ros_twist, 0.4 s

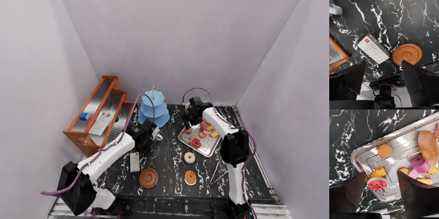R 465 -125 102, 34 20 -92, 54 -84 2, 65. L 243 174 138, 29 -4 -96, -46 -88 -11, 77. Camera -77 50 847, 68 1 -74, 4 -100 2

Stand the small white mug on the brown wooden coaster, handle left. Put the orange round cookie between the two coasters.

right_twist: {linear: {x: 0.014, y: -0.007, z: -0.080}, angular: {x: -0.02, y: 0.05, z: -0.05}}
right_gripper: {position: 0.064}
left_twist: {linear: {x: 0.137, y: 0.089, z: 0.022}, angular: {x: 0.21, y: -0.44, z: 1.59}}
left_gripper: {position: 0.091}
